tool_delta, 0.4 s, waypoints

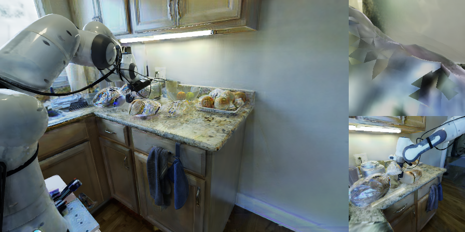R -269 324 1132, 2 95 30, -62 25 -75, 88. Camera 367, -1 35 94, 100 4 0

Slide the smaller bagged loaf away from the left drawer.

R534504491504501501499
